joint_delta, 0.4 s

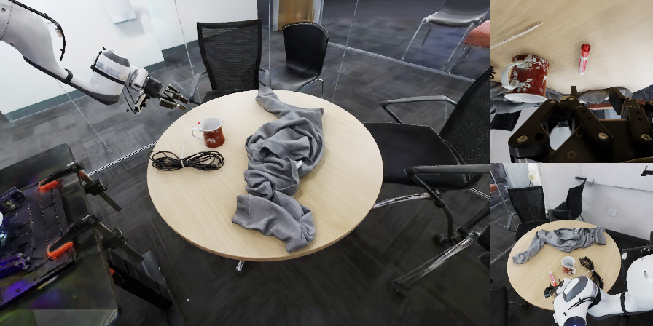R joints 68 79 -37 -79 -27 145 119, 632 338 112, 59 -49 -64, 63 77 0, 49. Camera 341 -503 595, 39 57 -73, 77 -63 -9

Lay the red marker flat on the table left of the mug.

R499504499504500498500499
